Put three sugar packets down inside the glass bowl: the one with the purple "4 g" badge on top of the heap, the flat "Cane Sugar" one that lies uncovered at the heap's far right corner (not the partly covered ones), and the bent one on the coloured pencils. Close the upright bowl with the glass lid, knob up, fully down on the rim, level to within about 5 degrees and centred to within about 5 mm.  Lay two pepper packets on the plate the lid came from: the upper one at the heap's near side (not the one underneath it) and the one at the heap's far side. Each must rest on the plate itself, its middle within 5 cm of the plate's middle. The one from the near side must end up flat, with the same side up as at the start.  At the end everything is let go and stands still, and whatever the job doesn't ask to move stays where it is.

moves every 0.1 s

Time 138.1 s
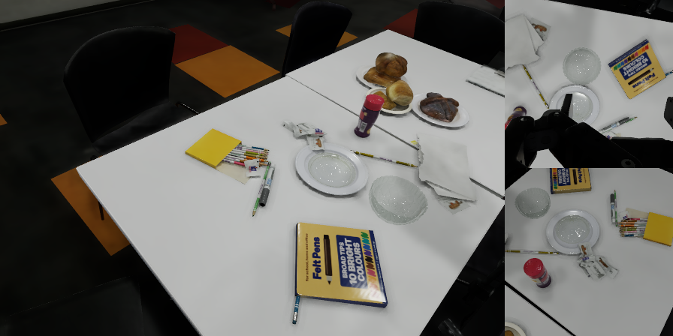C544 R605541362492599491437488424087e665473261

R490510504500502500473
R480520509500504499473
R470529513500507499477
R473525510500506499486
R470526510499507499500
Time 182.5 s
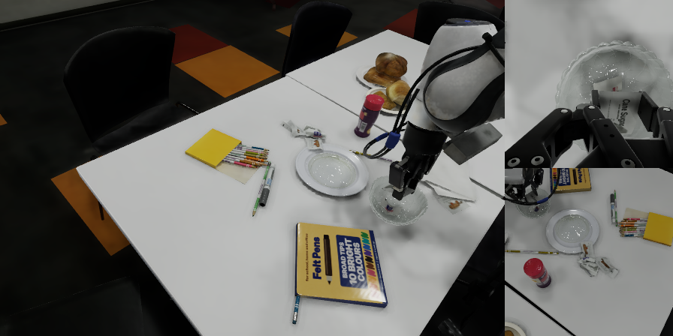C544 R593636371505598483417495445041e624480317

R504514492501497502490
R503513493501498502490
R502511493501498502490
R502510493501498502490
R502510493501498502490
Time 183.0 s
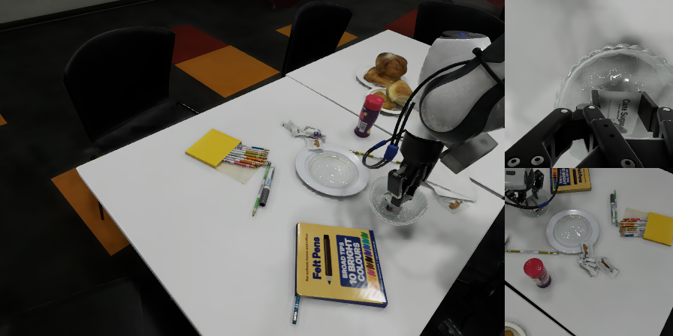C544 R594640371506598483417495445041e623482320

R501507494501498502490
R501504494501498502490
R500501495501498502490
R500500495501498503490
R500499495501498503490
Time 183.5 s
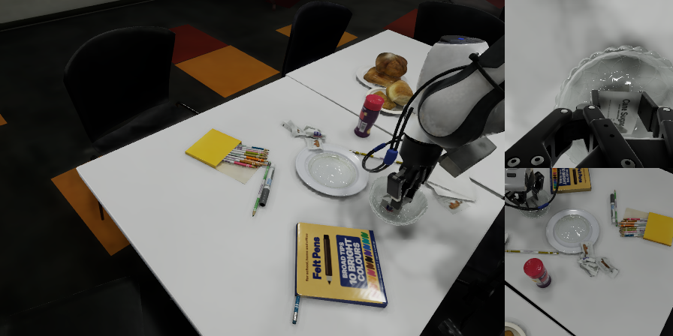C544 R594642370506598483417495444041e622483321

R500499495501498503490
R500499494
R501499494
R501498496
R501497498
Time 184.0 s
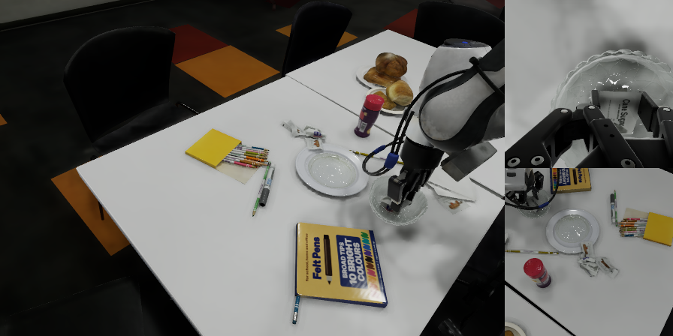C544 R594643369504599483418494443041e622483321

R501496499
R500496500
R500497500
hold
hold
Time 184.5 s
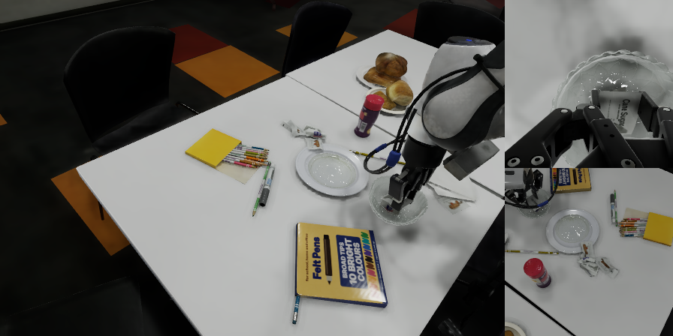C544 R594641369504599484418494443041e623482320

hold
hold
hold
R500500500500500499514
R500500500500500499510
R500500500500500499510
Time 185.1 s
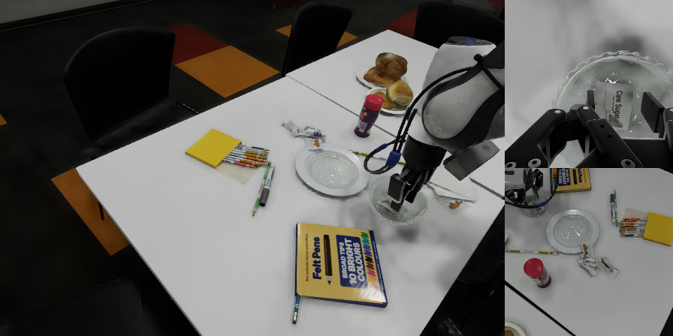C544 R594641369504599484418494443051e623482320

hold
hold
hold
hold
hold
hold
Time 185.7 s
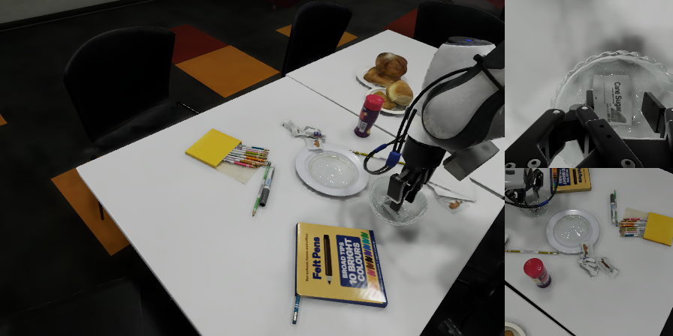C544 R594641369504599484418494443051e623482320

hold
hold
R500480504501507500500
R498459507502514501500
R491456520503517502500
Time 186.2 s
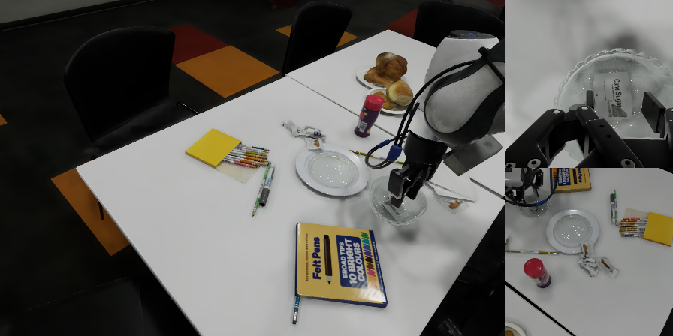C544 R594637370503599484414495449051e624481318

R484460529503517503500
R480472532503516504500
R477487536502516504500
R475498539501516504500
R474505541500516503500
